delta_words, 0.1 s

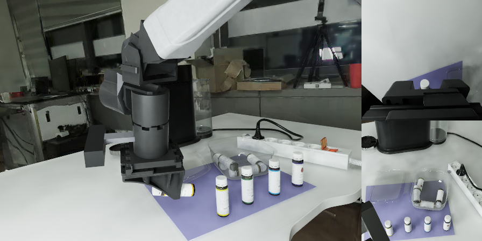R -30 224 409, -13 98 18, -22 -20 95, 20. Camera 294, -2 22 97, 100 9 0

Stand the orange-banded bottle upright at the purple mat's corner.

R left 11 up 15 away 5 tipaway 4 cw 8 tipleft 14 close 12
